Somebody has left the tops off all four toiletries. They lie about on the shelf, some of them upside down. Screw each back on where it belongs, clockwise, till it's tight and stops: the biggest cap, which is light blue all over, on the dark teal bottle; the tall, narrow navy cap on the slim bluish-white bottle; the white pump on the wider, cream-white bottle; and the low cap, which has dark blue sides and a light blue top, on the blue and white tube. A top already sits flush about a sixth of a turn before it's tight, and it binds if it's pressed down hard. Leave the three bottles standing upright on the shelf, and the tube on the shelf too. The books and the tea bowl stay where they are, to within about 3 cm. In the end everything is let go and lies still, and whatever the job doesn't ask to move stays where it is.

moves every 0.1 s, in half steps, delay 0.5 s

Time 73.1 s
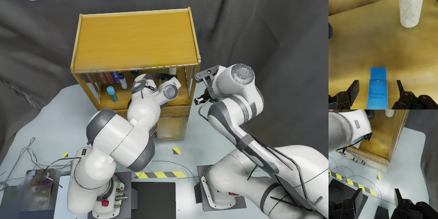C563 R544702364486594531591500542058e609654238 L492761418488579560598517497066e472645292

L535516588526506488500
L522524580521506491500
L510518548510502494500
L507506527
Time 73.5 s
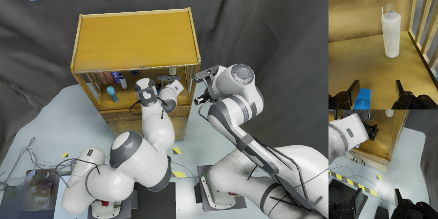C563 R544702364486594531591500542058e609654238 L505751426503557582600505493065e486660284

L500500506
hold
L498504501
hold
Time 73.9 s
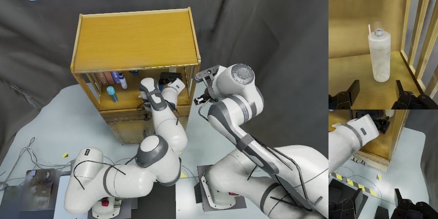C563 R544702364486594531591500542058e609654238 L510755441509544589599500490065e496680289

hold
hold
hold
hold
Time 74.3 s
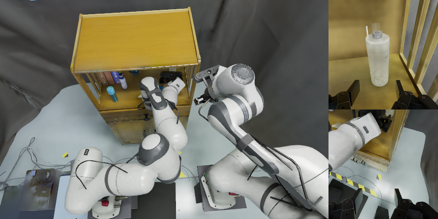C563 R544702364486594531591500542058e609654238 L510754442509544589599500490065e496682291

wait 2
L502506517
L503514534
L505528566
L509538581
L510532571
L509522550
L506508522
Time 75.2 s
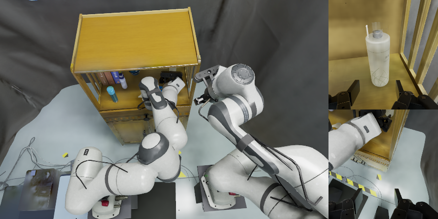C563 R544702364486594531591500542058e609654238 L510755443509544589600500490065e496683293

L503506511
L501504504502500501460
L499502502502500501460
L502500501500500500460
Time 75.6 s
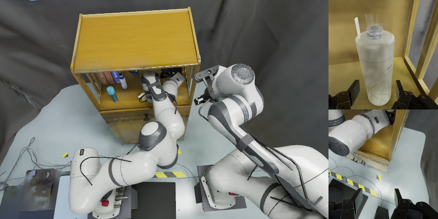C563 R544702364486594531591500542058e609654238 L511762457509544589599500490065e494689306

L500498500500498500460
L500496500500498500460
L500496500500500500460
L500496500500500500460
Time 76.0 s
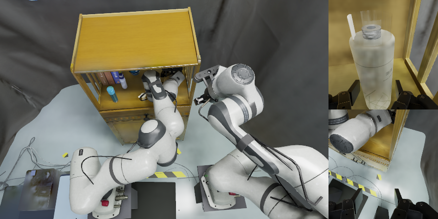C563 R544702364486594531591500542058e609654238 L511763460509544589599500490054e494691308

hold
hold
hold
hold
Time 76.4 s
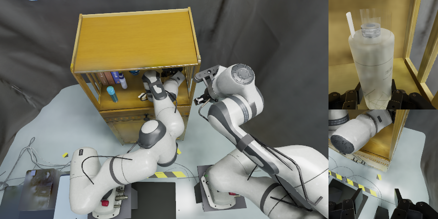C563 R544702364486594531591500542058e609654238 L511763460509544589600500490046e494691308

L496494484502496501490
L494488469502494501490
L488474428504488499490
L483464402504484499490
L476456380506484500490
L477454376504486499490
